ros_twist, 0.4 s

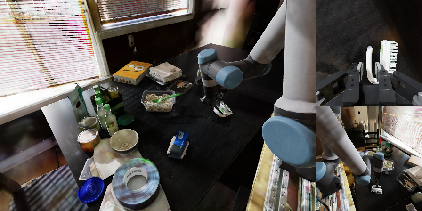R 357 -181 50, -19 -26 -95, -58 -75 32, 24. Camera 191 499 542, 50 -63 -60, -80 -60 -4

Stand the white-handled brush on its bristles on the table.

twist: {linear: {x: -0.002, y: -0.004, z: -0.010}, angular: {x: 0.01, y: 0.00, z: -0.02}}
gripper: {position: 0.000}
